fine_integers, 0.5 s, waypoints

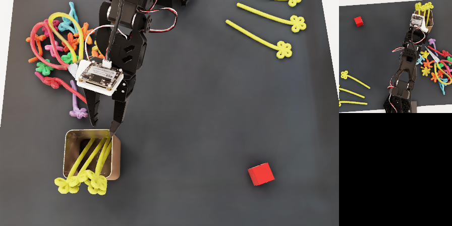R 294 -84 115, 76 -23 -60, -28 -96 2, 23. Camera 385 14 561, -24 -1 -97, -4 100 0
29363,-8385,11489,26660,-3597,13234,2254

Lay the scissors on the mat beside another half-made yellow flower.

25724,-9955,9812,27281,-11925,10583,2482
